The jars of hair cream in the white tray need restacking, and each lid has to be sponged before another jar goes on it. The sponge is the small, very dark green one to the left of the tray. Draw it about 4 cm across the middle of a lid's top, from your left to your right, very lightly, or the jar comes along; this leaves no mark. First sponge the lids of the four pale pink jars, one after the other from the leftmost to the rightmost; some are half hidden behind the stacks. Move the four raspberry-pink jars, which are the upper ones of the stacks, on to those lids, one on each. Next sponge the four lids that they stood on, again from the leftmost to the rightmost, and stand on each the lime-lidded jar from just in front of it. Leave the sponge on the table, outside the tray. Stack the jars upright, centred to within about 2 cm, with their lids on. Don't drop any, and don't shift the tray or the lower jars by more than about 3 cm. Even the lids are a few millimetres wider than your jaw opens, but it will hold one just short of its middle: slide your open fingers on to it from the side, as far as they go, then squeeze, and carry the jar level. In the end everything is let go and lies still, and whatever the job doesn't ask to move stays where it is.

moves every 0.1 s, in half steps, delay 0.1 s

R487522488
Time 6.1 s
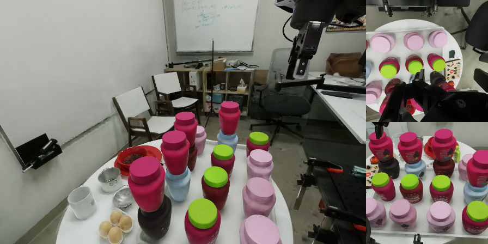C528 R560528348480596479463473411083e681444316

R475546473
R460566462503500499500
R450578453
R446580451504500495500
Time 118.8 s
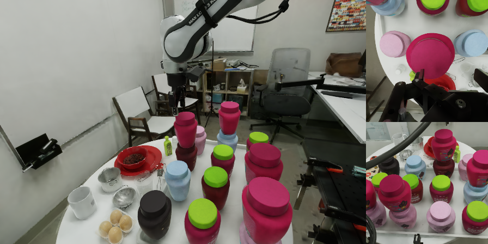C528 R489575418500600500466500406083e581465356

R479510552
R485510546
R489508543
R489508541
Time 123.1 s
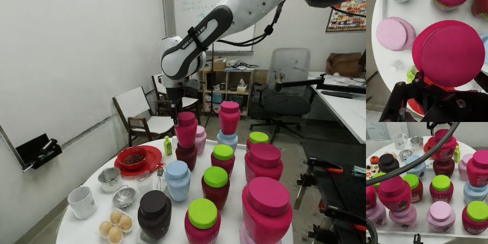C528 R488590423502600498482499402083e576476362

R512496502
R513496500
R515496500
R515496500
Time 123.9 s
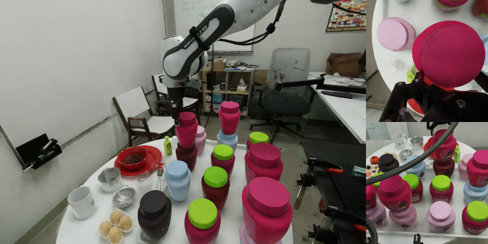C528 R489590423501600499483499401083e577475361

R515496500
R512498502
R510498501
R508498502
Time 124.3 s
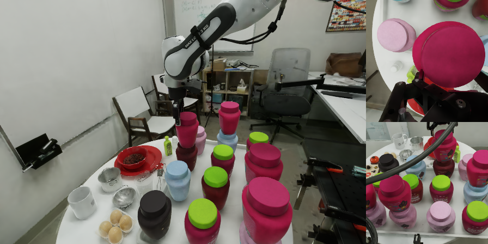C528 R490589423501600499483499401083e578474361

R506498502
R506498502
R504498501
hold
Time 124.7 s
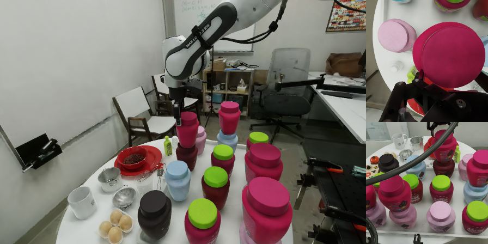C528 R491589423501600500484500401083e578473361

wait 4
R491500501
R484500503
R482500505
R479500506
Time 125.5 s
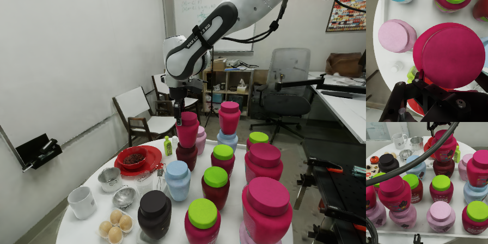C528 R490589423501600500484500401083e578473361

R481502508500512500500
R484504512500522500500
R489506513500534500500
R495508517498544499500
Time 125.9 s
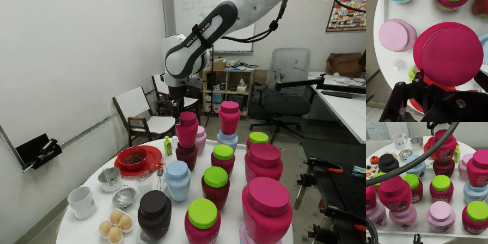C528 R490588424500600500478500402083e578473361

R501508515498544499500
R505508512498540499500
R502508507498528499500
R504510499498518499500
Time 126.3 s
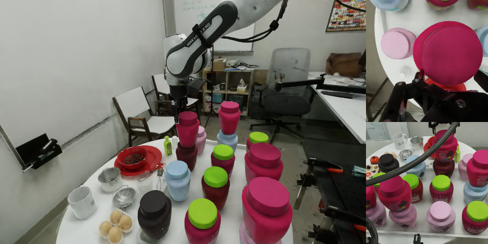C528 R491588426500600500461500408083e579473362

R507510492498512499500
R507508490498510499500
R512508487498508499500
R515508486498508499500
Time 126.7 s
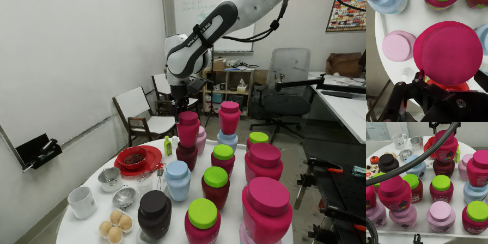C528 R492588426500600501460501408083e579472362

R513508485498508499500
R509508486498508499500
R506508487498506499500
R502510488498506499500
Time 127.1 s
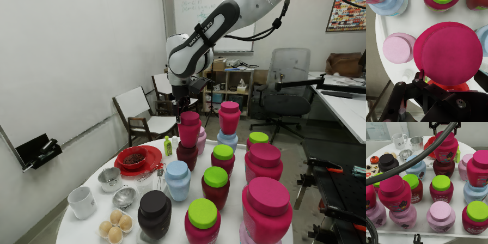C528 R493588425500600501460501409083e579471361

R501510490498506499500
R501510490498506499500
R499510489498506499500
R499510491
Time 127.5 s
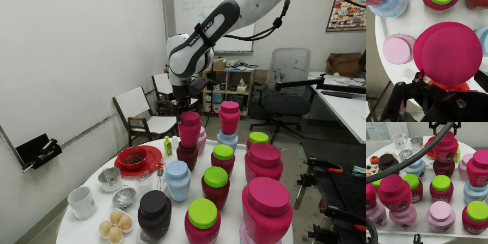C528 R493588425500600500458500409083e579471360

R499510491
R500508494
R499508496
R499506497
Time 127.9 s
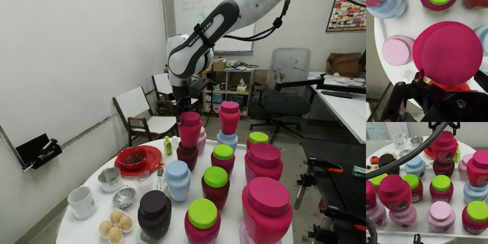C528 R494588424500600500457500410083e579471360

R499506497
R498504499
R498504499
R496502499
R496502501
R496502501
R497502501
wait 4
R497500501
R497500501
R494500505
R493498508
R491498510
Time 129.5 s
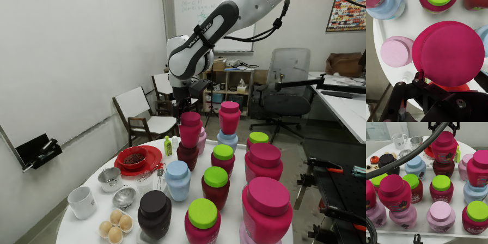C528 R493589424500600500457500410083e578471360

R491498510
R492498504500490500500
R494496498498480499500
R499496491499466497500
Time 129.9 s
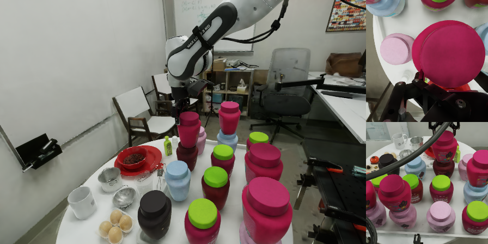C528 R492590425499600500460500408083e578472360

R502496488499456497500
R509496486499456497500
R517496486499460497500
R518496489499472497500
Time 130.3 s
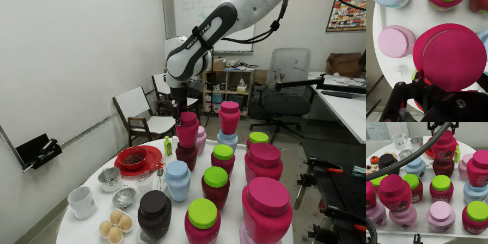C528 R491590423500600500476500403083e578472360

R524494491499480497500
R529492488501486498500
R529492488501490498500
R532492485500492500500
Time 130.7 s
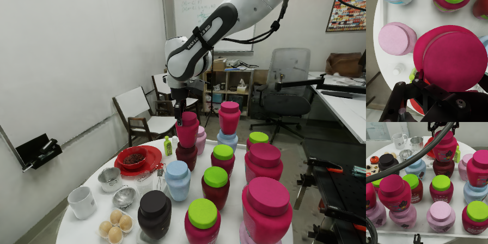C528 R492590424500600500480500402083e578472361

R535492484500492500500
R532492485500492500500
R530492486499492497500
R525492487499492497500
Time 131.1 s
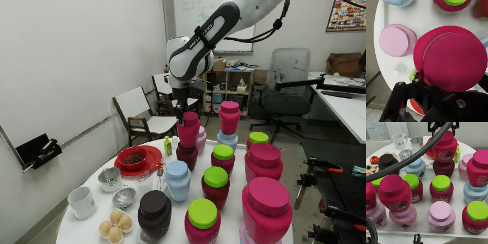C528 R493590423500600500480500402083e579471360

R523492488499492497500
R523492488499492497500
R523492488499492497500
R522492490498494499500
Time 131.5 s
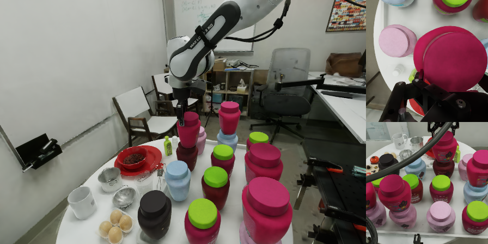C528 R494590423500600500482500402083e580470360

R517494493
R509494497
R504496501
R497498503
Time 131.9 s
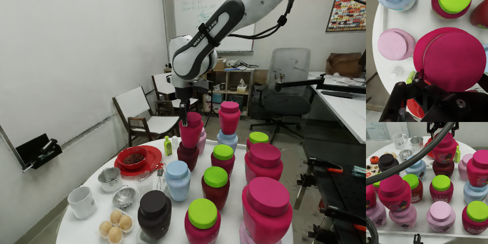C528 R497589421501600498483499401083e581468360

R494498506
R493498508
R493498508
R493498508
R493498508
R493498508
R496498507
R496498507
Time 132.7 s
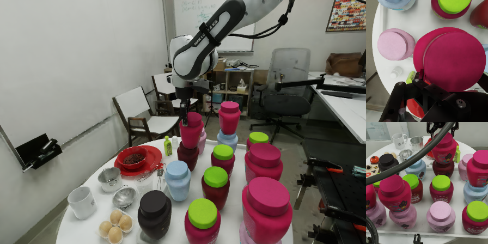C528 R497589421500600499484499401083e582468360

R496500507
R496500505
R498500506
R499500504
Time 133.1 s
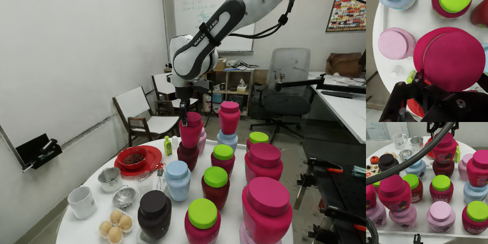C528 R496589421500600499484499401083e582468360

hold
hold
hold
hold
hold
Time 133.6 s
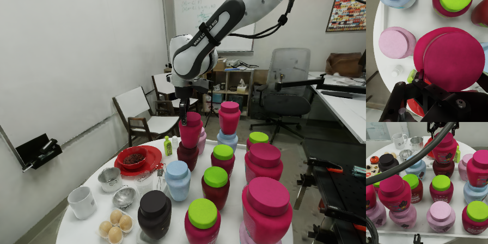C528 R496589422499600499483499401083e581468361

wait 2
R490502497
R478502497
R476502497
R477502495
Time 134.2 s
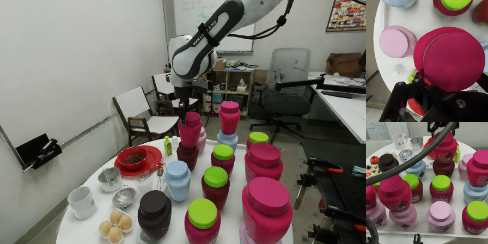C528 R495589423499600500484499401083e581469361

R484502497501510498500
R490500499501520498500
R500500500499534497500
R506500502499544497500
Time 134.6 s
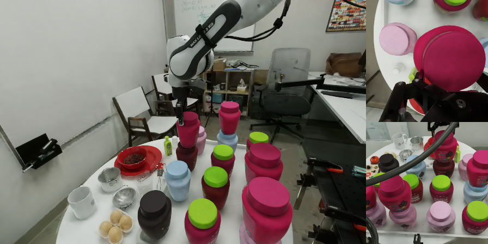C528 R493589424499600500476500403083e580471361

R513500500499544497500
R516500495498540499500
R513498492498528499500
R518498485496518499500
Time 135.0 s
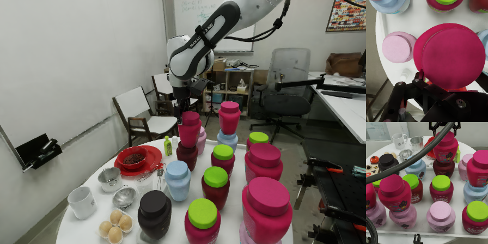C528 R494589425500600501462501408083e579471361

R521498481496512499500
R521498479496510499500
R524498476496508499500
R527498473496508501500
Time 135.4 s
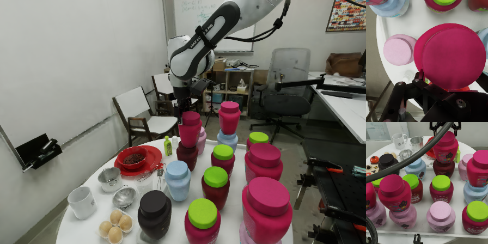C528 R495590426500600501460501408083e579471361

R526496472496508501500
R523496474496508501500
R519496474497508501500
R516496478497506501500
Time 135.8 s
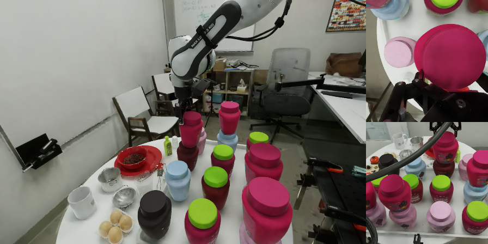C528 R496589425501600501460501409083e580470360

R514498477497506501500
R513498479497506501500
R510498480497506501500
R509498484
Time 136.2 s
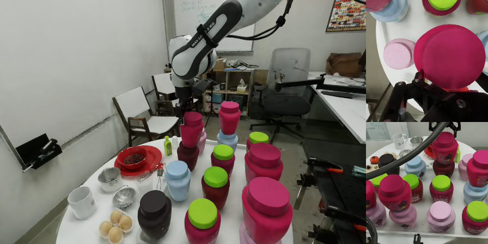C528 R497589424501600500458500409083e580469360

R506500489
R502502494
hold
R497502503
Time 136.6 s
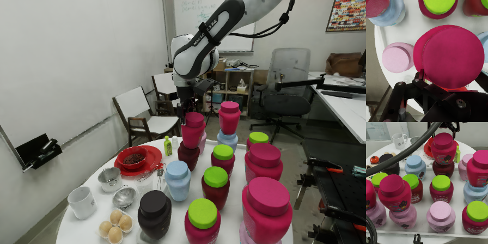C528 R498589422501600499457500410083e581467359

R495502503
R495502503
R495502503
R495502503
R497502503
R497502503
R497502503
R491502508
R484502510
R482502511
R482502511
R483502507500490500500
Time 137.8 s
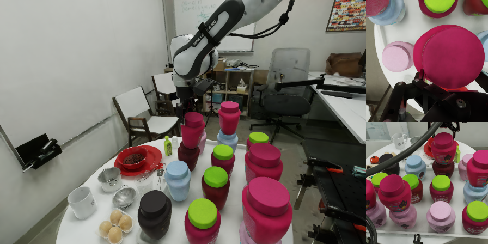C528 R497589423500600500457500410083e580468359

R487502500500480500500
R491502495498466499500
R493502489498456499500
R500502487498456499500
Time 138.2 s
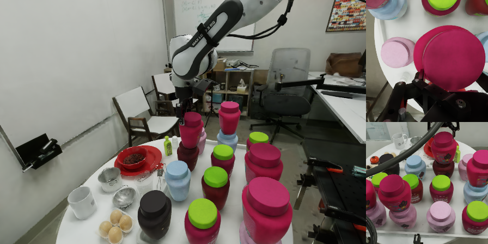C528 R496589422500600500466500406083e580468359

R507502485501460498500
R510502488501470498500
R518502491500480500500
R524500491498486499500
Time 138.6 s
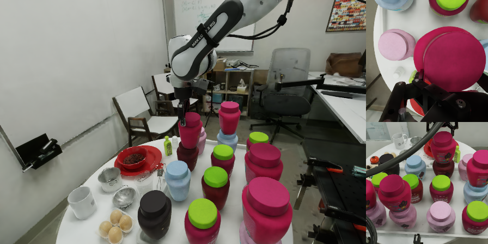C528 R496589421500600501479501402083e580468359

R526500490498490499500
R531498489498492499500
R531498489499492497500
R529498488499492497500
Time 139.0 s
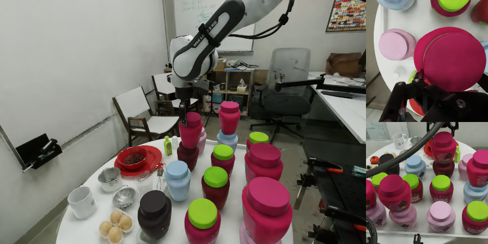C528 R497589421500600501480500402083e581467359

R525498489499492497500
R521498492499492497500
R519498493499492497500
R519498493498492499500
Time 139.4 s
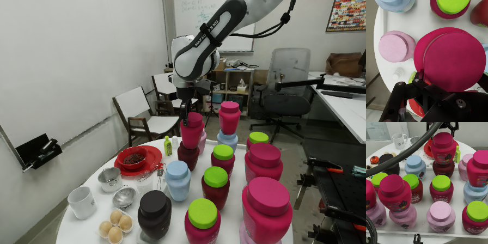C528 R498589420500600500481500402083e582466359

R516498495498494499500
R511498497
R506498500
hold
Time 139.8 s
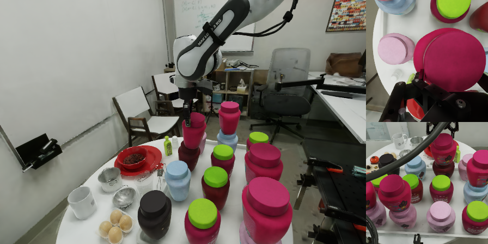C528 R501589420501600499483499401083e583465359

R495498503
R495498503
R495498503
R495498503
R495498503
R495498503
R495498503
R497498503
R495498503
R494498505
R492498504
R492498504
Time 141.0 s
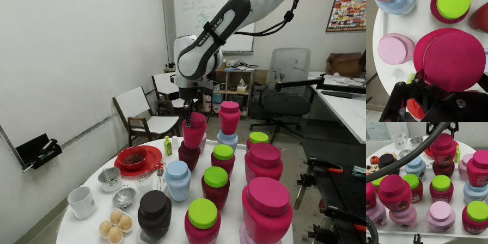C528 R500589420500600500483500401083e583465359

R492498504
R492502504
R493504502
R493506502
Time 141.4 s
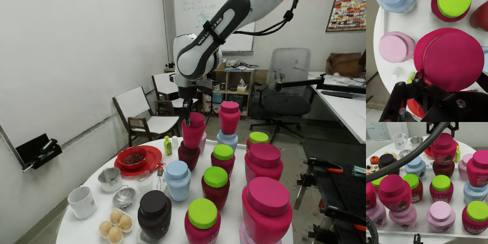C528 R499588420499600500483500401083e583465359

R495506503
R495508503
R493508502
R493508502
R493508502
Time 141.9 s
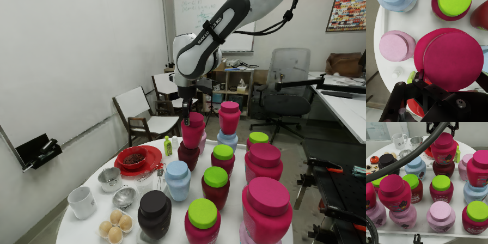C528 R499588421499600500484500401083e583465359

R494508500
R496508501
R496508501
R496508501
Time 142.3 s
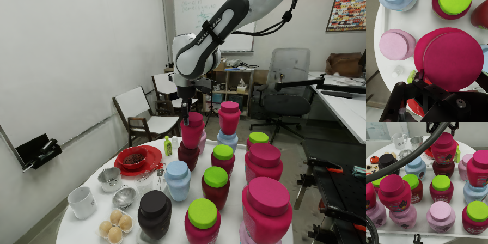C528 R498588421499600500484500401083e583465360

R496508501
R496508499
R498508499
R499508497
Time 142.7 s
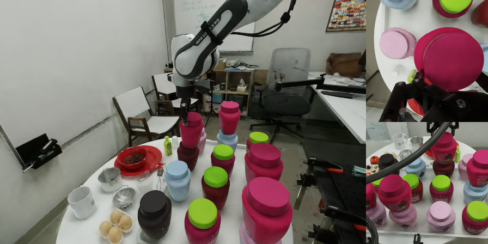C528 R497588421499600500484500401083e582466360

R499508497
R499508497
R501508498
R501508498
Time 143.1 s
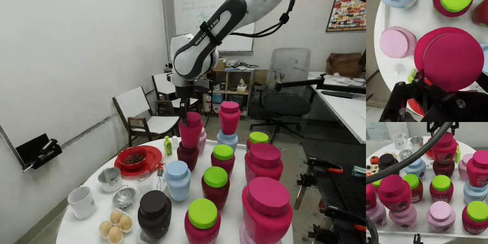C528 R496588422499600500484500401083e582467360

R501508498
R499506496
R499506496
R499506496
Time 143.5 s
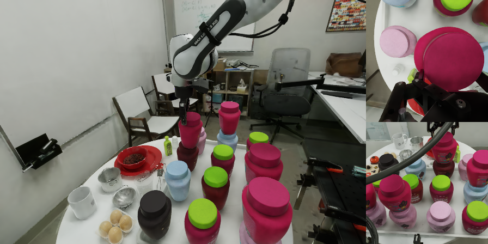C528 R496588422499600500484500401083e582467360

R499506496
R501506498
R501506498
R499506497
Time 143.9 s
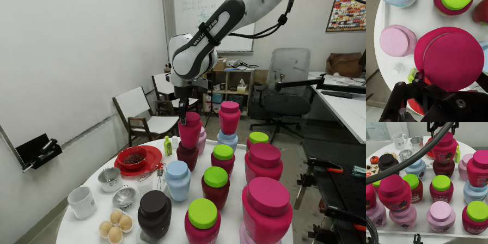C528 R495588422499600500484500401083e581468360

R499506497
R499506497
R499506496
R499506496
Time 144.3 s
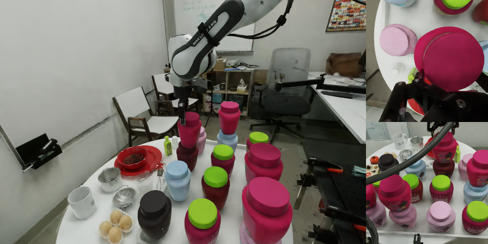C528 R495588422499600500484500401083e581468360

R499506496
R499506496
R499506496
R499506497
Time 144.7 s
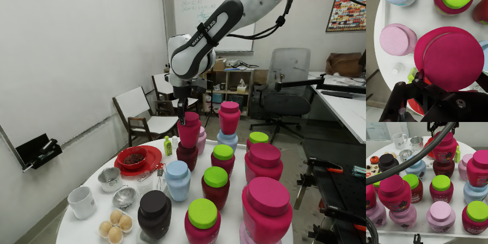C528 R494588423499600500484500401083e581469361

R499506497
R499506497
R497506497
R497504497
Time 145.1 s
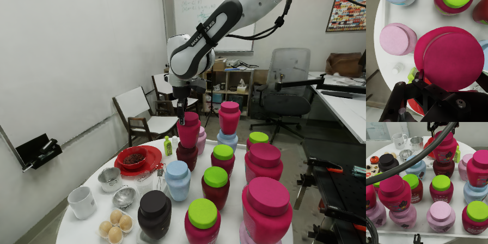C528 R494589423500600500484500401083e580470361

R497504497
R499504496
R499504496
R502504494
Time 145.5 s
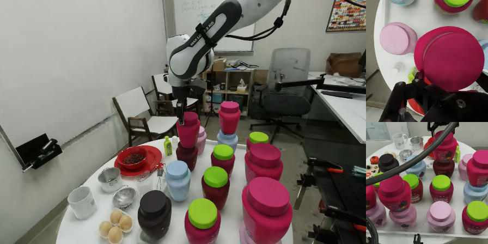C528 R493589423500600500484500401083e580470361

R502504494
R502504494
R502504494
R501504496
